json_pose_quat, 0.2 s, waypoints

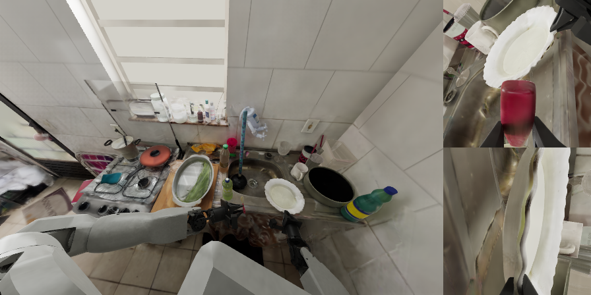R 495 -147 63, 91 22 -37, 36 8 93, 4. L 363 85 186, 66 -70 -25, -67 -40 -63, 19. Base. Head 25 46. Camera 128 79 800, 65 30 -70, 43 -90 0
{"right": {"position": [0.495, -0.147, 0.063], "rotation": [0.347, 0.515, 0.646, 0.444], "gripper": 0.004}, "left": {"position": [0.363, 0.085, 0.186], "rotation": [0.031, 0.571, -0.549, 0.610], "gripper": 0.019}, "base": [0.000, 0.000, 0.000], "head": [0.434, 0.809]}

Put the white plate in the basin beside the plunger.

{"right": {"position": [0.495, -0.145, 0.067], "rotation": [0.347, 0.514, 0.646, 0.444], "gripper": 0.000}, "left": {"rotation": [0.032, 0.572, -0.549, 0.609], "gripper": 0.000}}
